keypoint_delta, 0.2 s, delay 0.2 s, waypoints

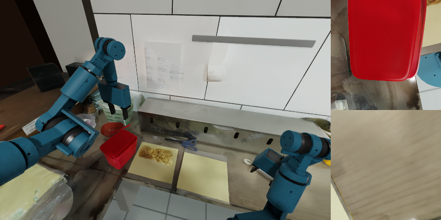R 418 583 333, -1 96 29, 74 20 -64, 72. L -213 406 533, 0 100 1, 87 1 -50, 72. Base. Camera 689, 0 58 81, 100 -1 0

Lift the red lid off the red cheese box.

R500501500500500499500499499 L499500501 B518491507
